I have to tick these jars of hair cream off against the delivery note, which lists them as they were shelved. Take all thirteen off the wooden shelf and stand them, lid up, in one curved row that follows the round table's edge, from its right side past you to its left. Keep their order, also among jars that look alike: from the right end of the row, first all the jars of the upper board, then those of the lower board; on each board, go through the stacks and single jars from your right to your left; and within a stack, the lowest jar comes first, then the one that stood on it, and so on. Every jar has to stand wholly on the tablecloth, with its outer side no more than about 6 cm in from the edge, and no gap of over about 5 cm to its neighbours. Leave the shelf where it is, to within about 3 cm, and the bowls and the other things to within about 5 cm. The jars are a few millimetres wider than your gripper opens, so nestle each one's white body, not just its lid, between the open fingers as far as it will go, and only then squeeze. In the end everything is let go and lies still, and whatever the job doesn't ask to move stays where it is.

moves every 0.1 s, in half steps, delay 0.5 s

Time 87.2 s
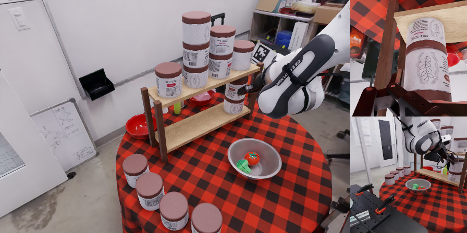C539 R572626442480572566405501470088e610508334

R498504502
R498496498
R499494496
R501494496
R501494496
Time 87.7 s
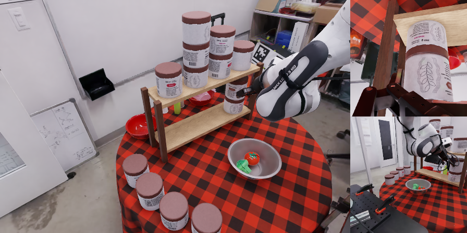C539 R572630444480572566405501469088e610510336

R501494496
R501496496
R501496496
R501496496
R501496496
R503498493
R503500493
R503502493
R503502493
R503502495
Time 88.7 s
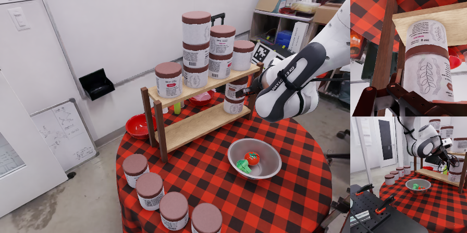C539 R571630444479572567405501470088e609511336

R501500496
hold
hold
hold
hold
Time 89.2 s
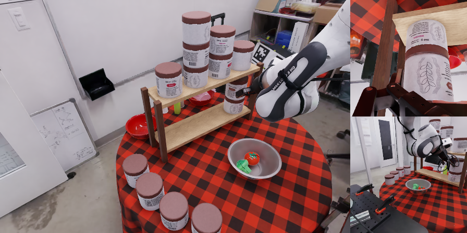C539 R572630444480572566405501470088e610511336

hold
R494510517504500501500
R489518534509500505500
R483526553513500504500
R481530567517500506500
R480534572517502506500
R482532569517502506500
R484526557513500504500
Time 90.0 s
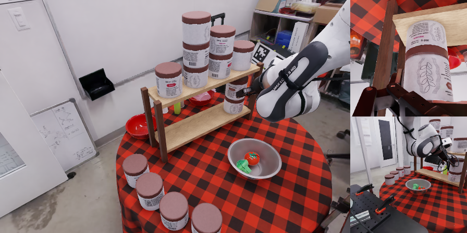C539 R571630443479572566405501470088e609511337

R485520553511500505500
R489514548510500503500
R490510546508500503500
R490510544508500503500
R490512542507500503500
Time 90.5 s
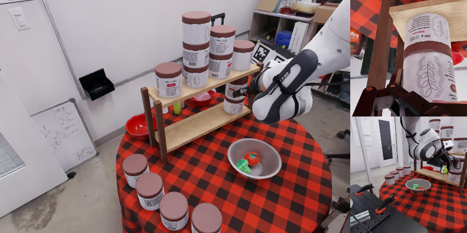C539 R569633450478568570405500470088e608517340

R490514542506502501500
R491514538
R492516531
R493516525
R495516521
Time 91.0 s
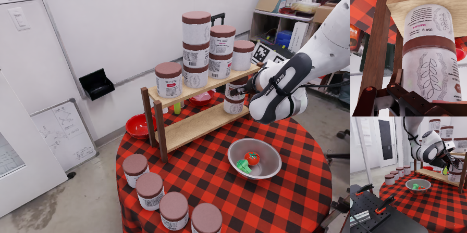C539 R568633455477566571405500469088e607520342

R497516519
R497514519
R496514517
R496510513
R497506507
